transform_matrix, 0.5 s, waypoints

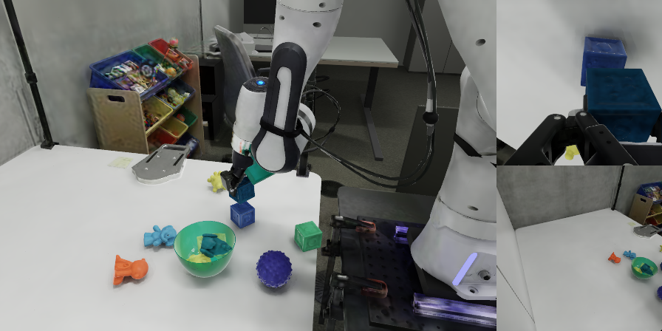R 474 -218 126, 19 -24 -95, 65 76 -6, 51. Camera 300 554 657, 17 -85 -50, -98 -19 0
matrix: -0.735 0.652 0.187 0.474 0.610 0.756 -0.237 -0.218 -0.296 -0.060 -0.953 0.126; gripper: 0.051

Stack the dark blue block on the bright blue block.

matrix: -0.667 0.705 0.241 0.471 0.662 0.710 -0.241 -0.229 -0.341 -0.001 -0.940 0.106; gripper: 0.024
